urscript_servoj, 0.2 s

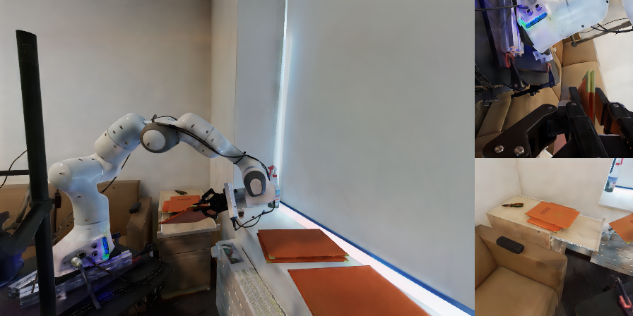R joints -68 49 20 -82 1 53 -49, 269 -294 235, -50 84 -21, 29 39 87, 17. Camera -348 -858 546, 86 50 -11, 51 -86 3
servoj([-1.1863, 0.8471, 0.3489, -1.4346, 0.0146, 0.9239, -0.8619])
rq_move(205)

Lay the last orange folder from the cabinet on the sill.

servoj([-1.1474, 0.7729, 0.3205, -1.3391, -0.1413, 0.7691, -0.8322])
rq_move(255)
